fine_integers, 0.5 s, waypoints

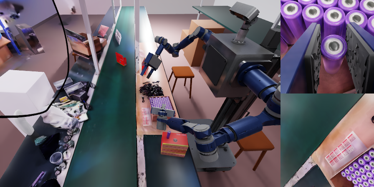R 467 -242 240, 50 43 -75, -58 -48 -66, 85. L 342 1 74, -19 -68 -71, -96 26 0, 17. Camera 542 711 887, -3 -75 -66, -100 3 0
46713,-24176,23957,-22218,10388,-3845,8538,34204,61,7355,14878,-19444,6086,1726

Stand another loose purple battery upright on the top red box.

46714,-24179,23942,-22217,10394,-3834,8600,34203,1151,16565,14961,-19423,6147,0
